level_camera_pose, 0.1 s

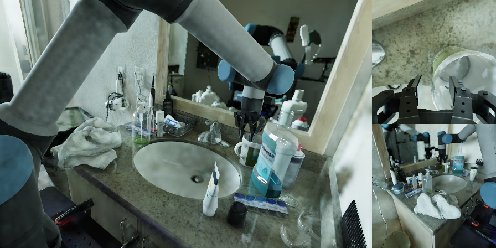R 271 305 678, 5 100 -6, 60 -8 -80, 35. Camera 406, 4 38 92, 99 -10 0
R568576419505600494560492420035

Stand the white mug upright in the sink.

R568577419505600493560492420035
